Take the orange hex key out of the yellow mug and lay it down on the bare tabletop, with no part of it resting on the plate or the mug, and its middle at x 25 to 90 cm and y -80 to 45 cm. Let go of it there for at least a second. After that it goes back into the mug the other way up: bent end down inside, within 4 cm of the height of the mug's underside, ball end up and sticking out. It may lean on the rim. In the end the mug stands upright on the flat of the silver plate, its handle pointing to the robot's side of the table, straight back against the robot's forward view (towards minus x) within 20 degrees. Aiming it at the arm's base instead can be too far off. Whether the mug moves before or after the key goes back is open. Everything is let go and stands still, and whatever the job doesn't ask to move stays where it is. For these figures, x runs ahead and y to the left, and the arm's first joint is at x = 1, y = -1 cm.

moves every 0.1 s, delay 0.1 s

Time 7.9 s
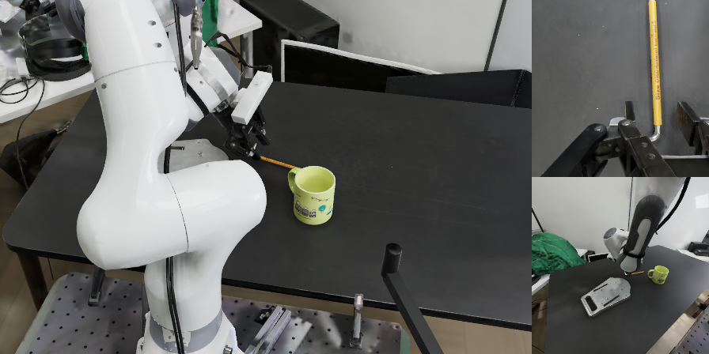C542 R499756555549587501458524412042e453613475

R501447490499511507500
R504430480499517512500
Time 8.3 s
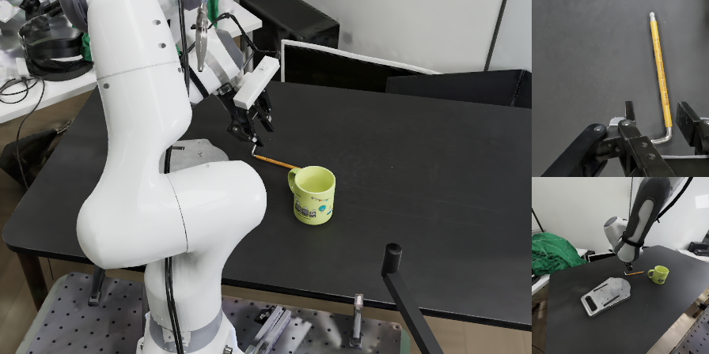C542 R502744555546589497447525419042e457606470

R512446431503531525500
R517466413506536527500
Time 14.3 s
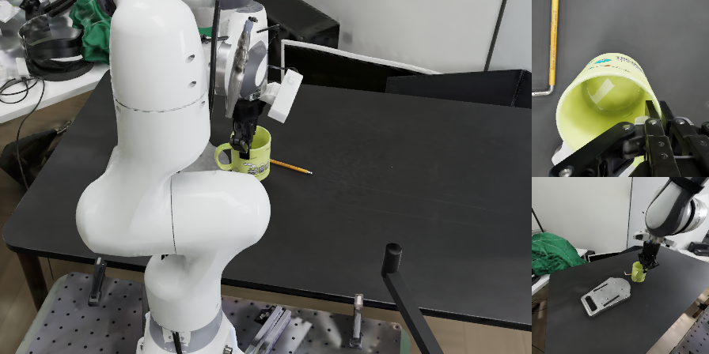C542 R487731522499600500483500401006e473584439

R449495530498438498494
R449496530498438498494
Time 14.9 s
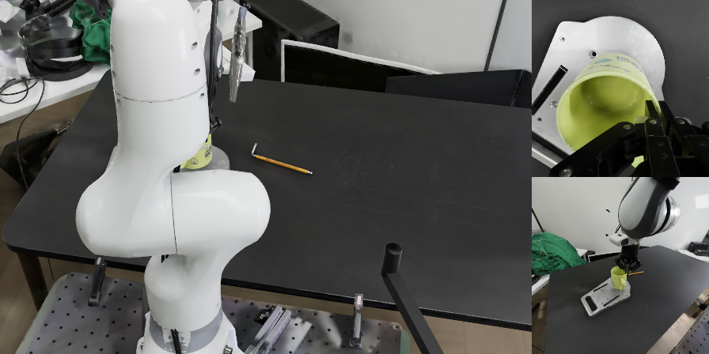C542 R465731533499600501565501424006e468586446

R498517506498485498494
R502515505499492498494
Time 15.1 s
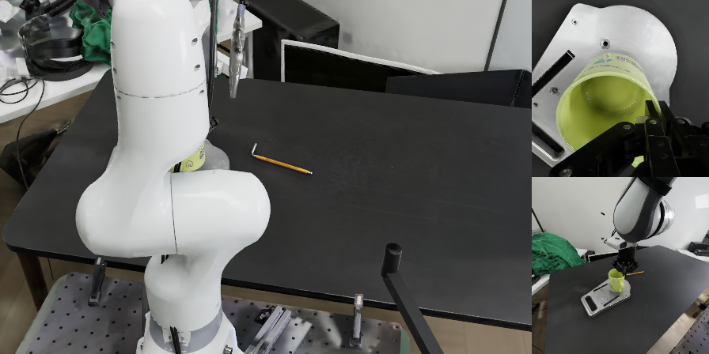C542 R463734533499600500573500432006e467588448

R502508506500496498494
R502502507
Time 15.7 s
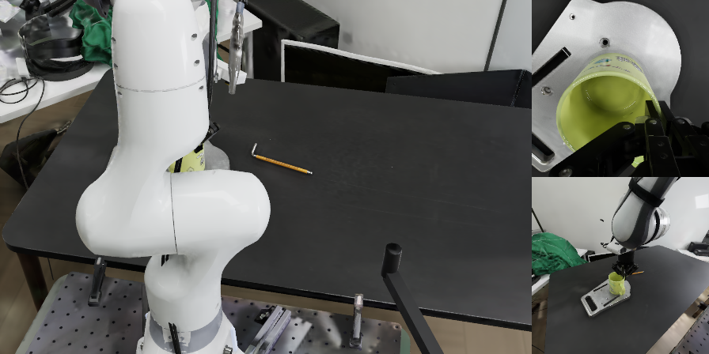C542 R463737534500600498576499435006e467589452

R501497504
R501498502
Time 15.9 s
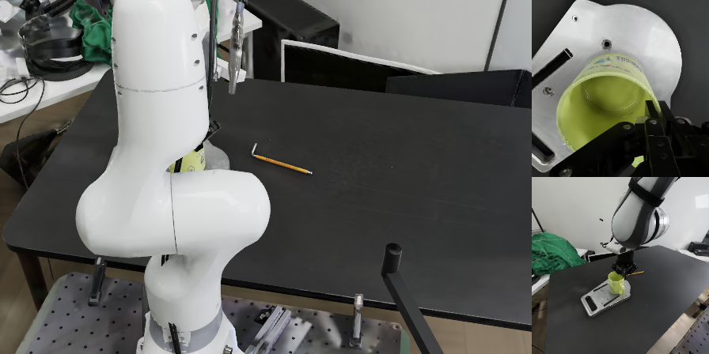C542 R463737535501600499577499436006e467589452

hold
hold
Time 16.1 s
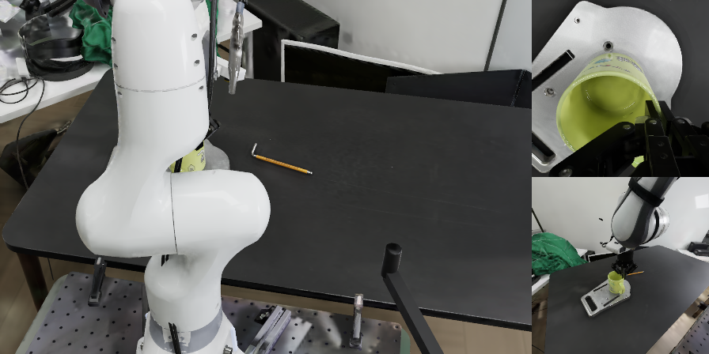C542 R463737535501600499578499437006e467589452

hold
hold
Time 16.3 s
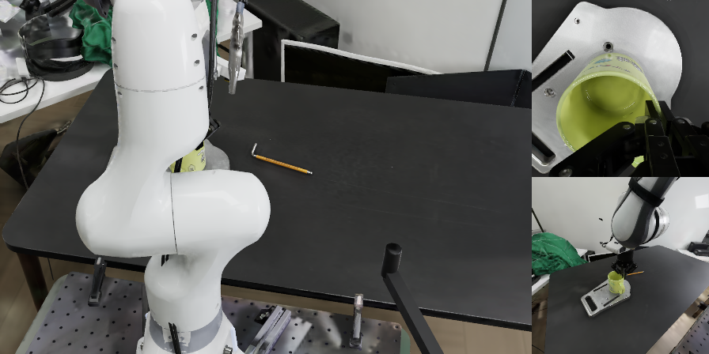C542 R463737535501600499577499437006e467589452

R500501499500501500528
R500502499500500500528
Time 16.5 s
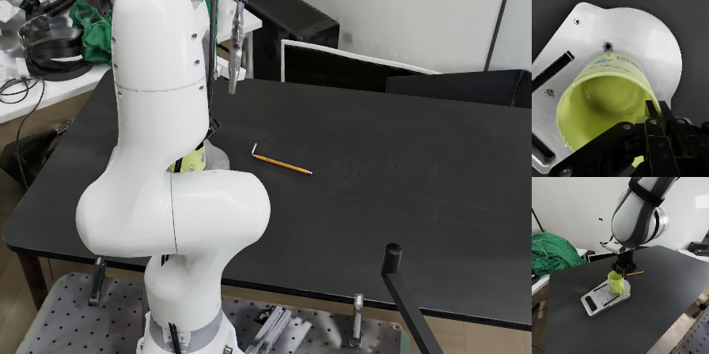C542 R463737535501600499577499436006e467589452

R500503499500500500527
R500503499500500500519
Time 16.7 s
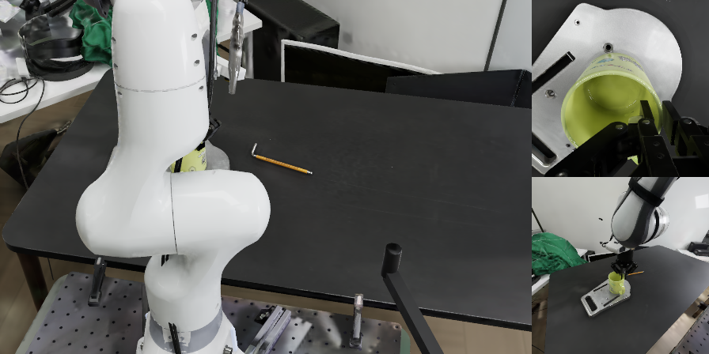C542 R463737535501600499577499436015e467589452

R500496498499500500510
R500489497
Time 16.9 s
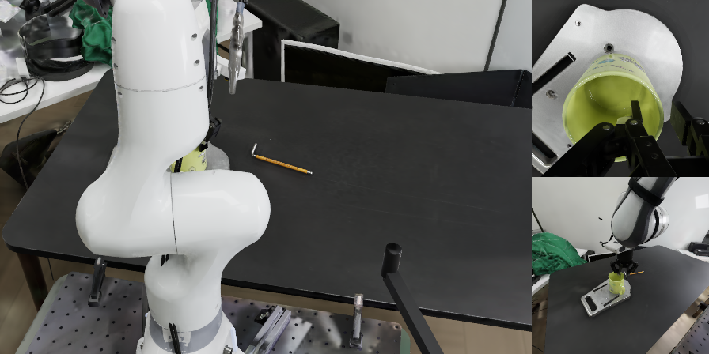C542 R463736536501600500577499436033e467589452

R501474497
R502461494
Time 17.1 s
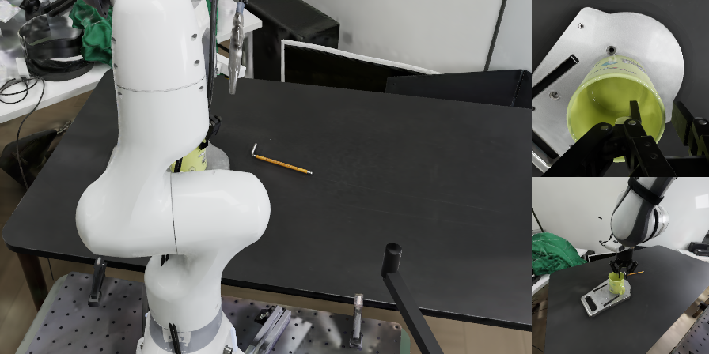C542 R463735537501600501577499436034e467589451

R510460493497506501500
R519464492496512502500
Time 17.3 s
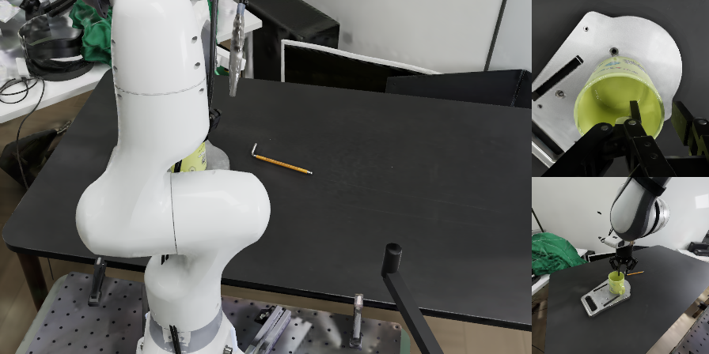C542 R463730538501600501576500436034e467588448

R523478492496514503500
R524491492495515503500
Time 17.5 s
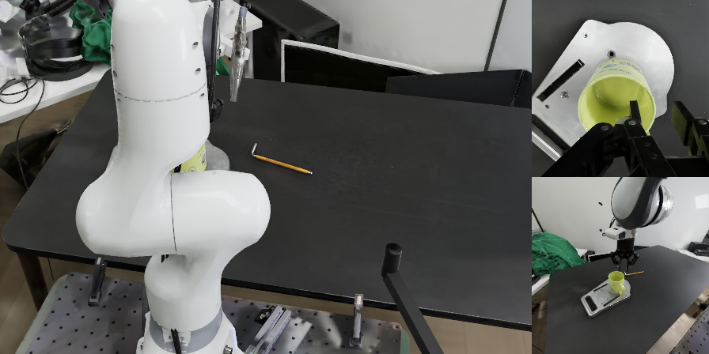C542 R465725538501600501574500433034e468586445

R530505493494521505500
R536513495494527506500
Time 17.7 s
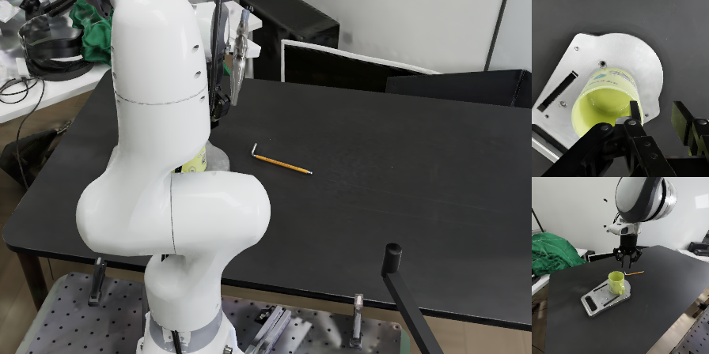C542 R471722538500600500567500426034e470585444

R549526500493535509500
R560536504493542510500
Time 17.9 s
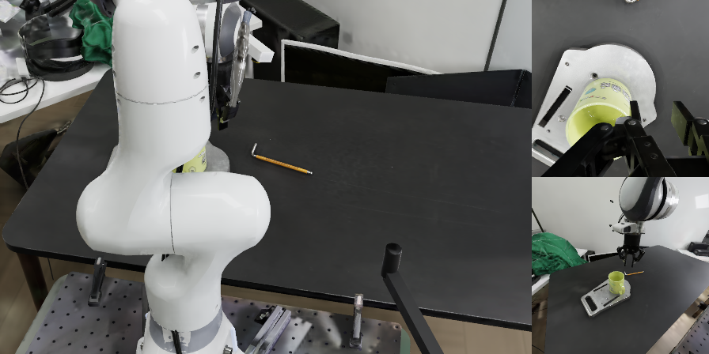C542 R475723538498600499559500419034e471585444

R567545507494546511500
R569551509495548512500
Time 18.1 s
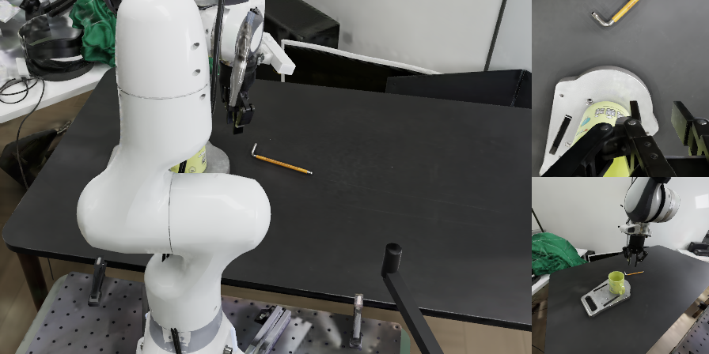C542 R486727538492600498536501407034e474588448

R567552511496547512500
R566553514498546511500
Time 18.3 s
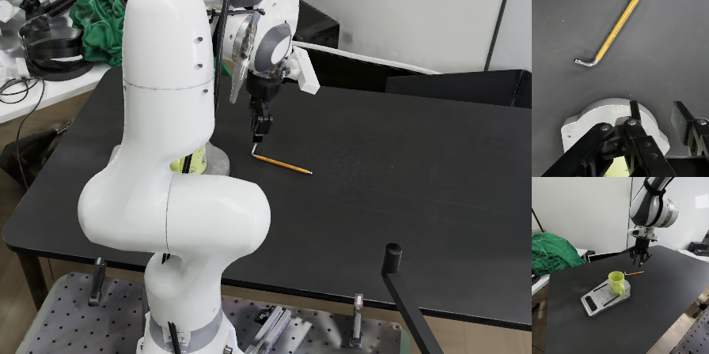C542 R497733539486599499512500401034e478591454

R557551514500540509500
R549550514501535507500
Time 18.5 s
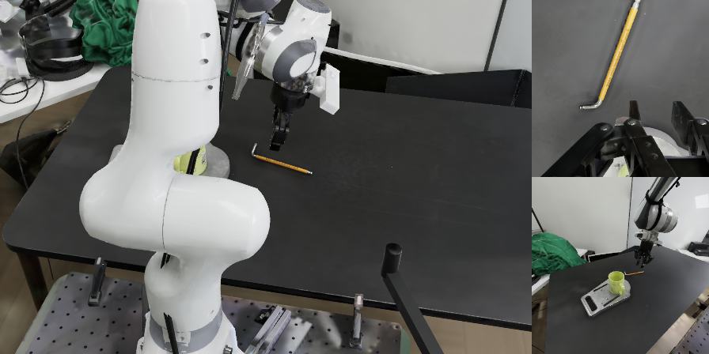C542 R507739540480598502488500401034e482596459

R531543512501525505500
R517536511501517504500
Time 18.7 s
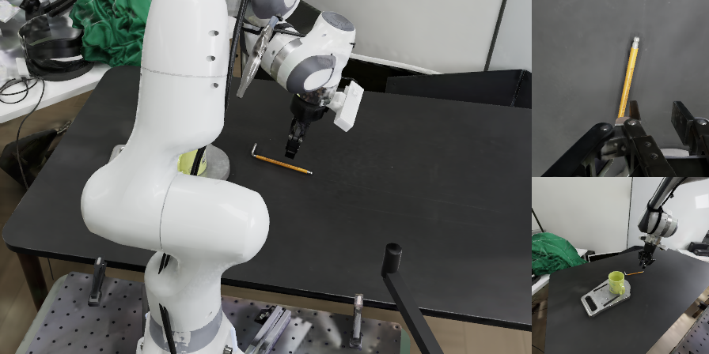C542 R516746541478597506471499404034e486600464

R505524510501509502500
R498515508501505501500
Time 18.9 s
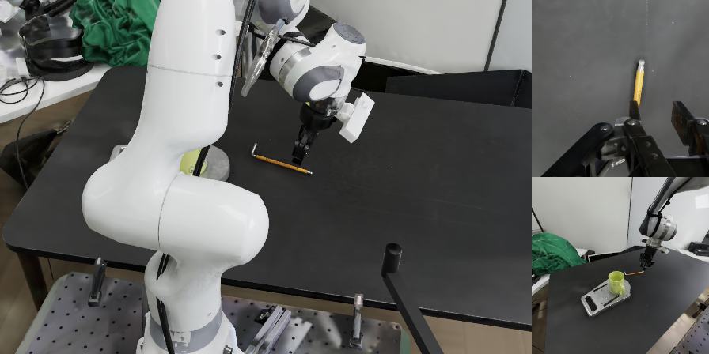C542 R519750542477597508464499407034e489603467

R496509506
R496506504
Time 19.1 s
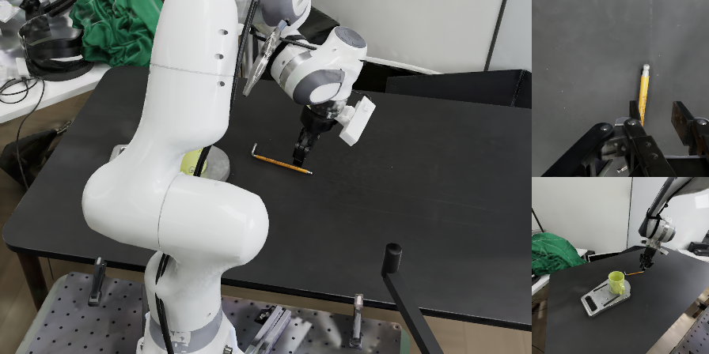C542 R519752542476597508462499407034e489604468

R497506502
R497506501
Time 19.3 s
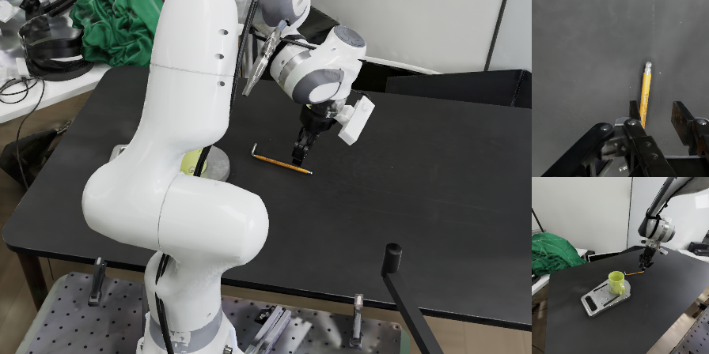C542 R519752543476597509461499408034e489605468

R498506500
R498505500
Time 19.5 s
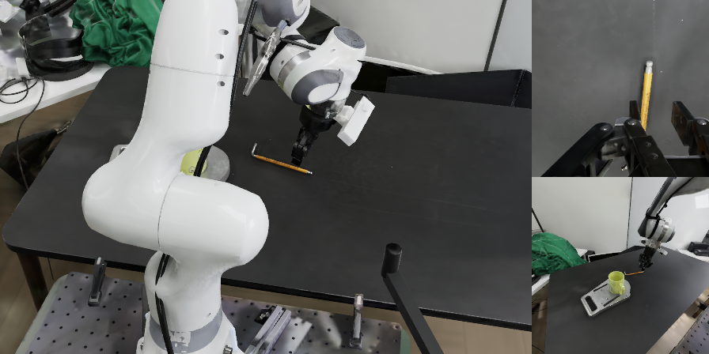C542 R519752544476597509461499408034e489605468

R499503500
hold
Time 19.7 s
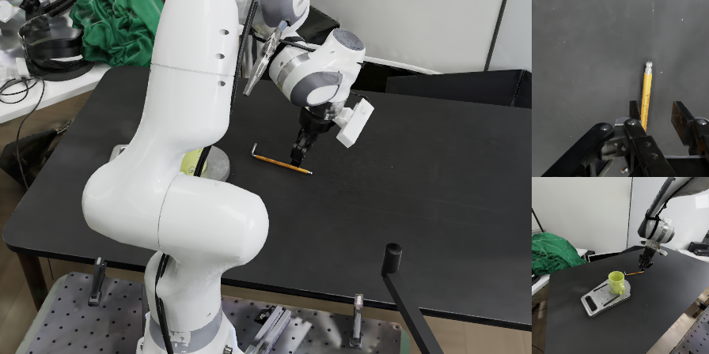C542 R518753544476597509460499408034e489605469

hold
hold
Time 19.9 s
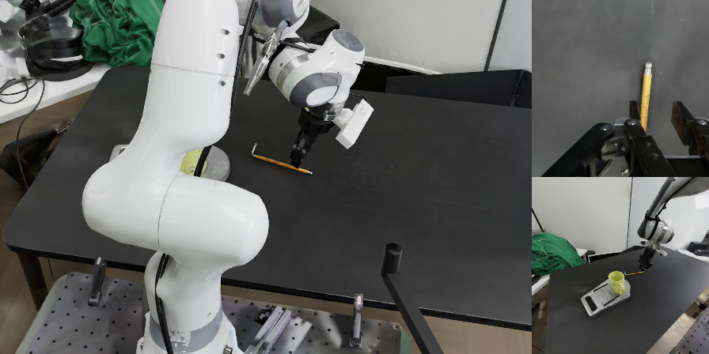C542 R518753543476597509460499409034e489605469

hold
hold
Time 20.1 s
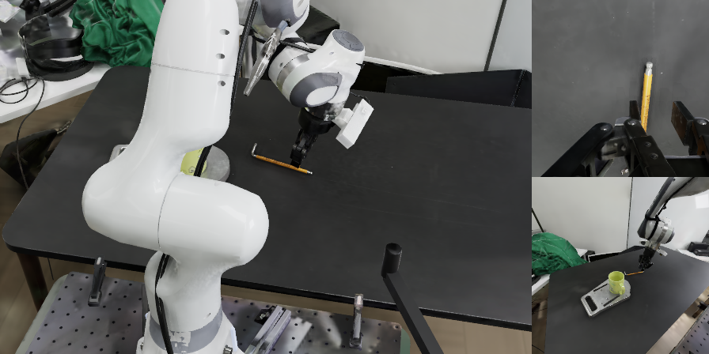C542 R518753544476597509460499408034e489605469

hold
hold
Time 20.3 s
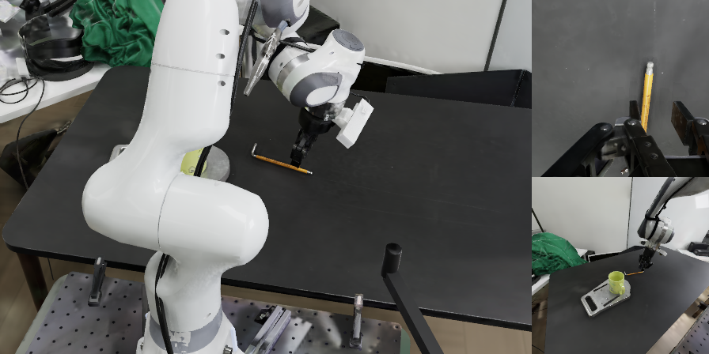C542 R518753544476597509460499408034e489605469

hold
R501502500
R501505500
R501508501
R502510501500499500500
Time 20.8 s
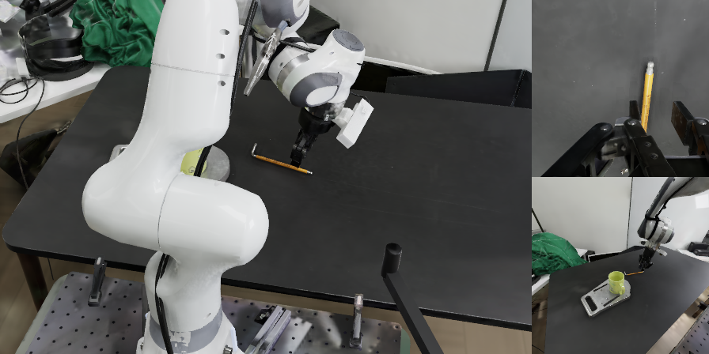C542 R518753544476597510461499408034e489606469

R502512502
R503512503
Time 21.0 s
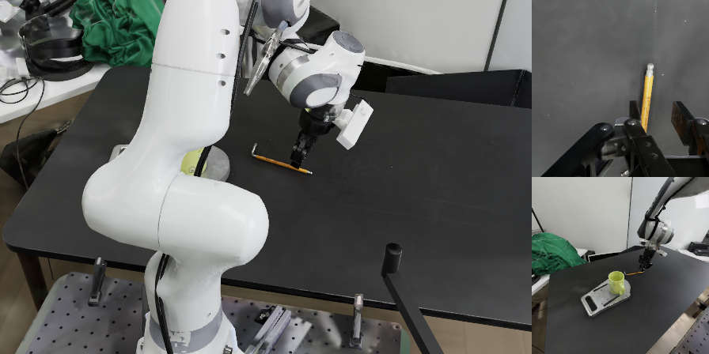C542 R518754544476597509461499408034e490606469

R502512503
R502512503
